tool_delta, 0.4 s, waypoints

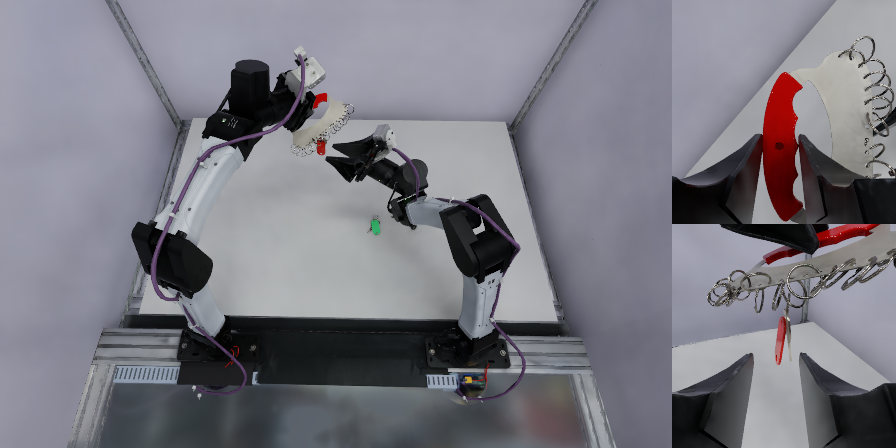R -9 700 582, -87 -33 37, 39 0 92, 39. L -73 608 644, 62 33 71, 64 31 -70, 29. Camera 955, -1 88 48, 100 1 0

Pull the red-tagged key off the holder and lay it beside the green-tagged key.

R476505516498498500501 L500500500500500500471
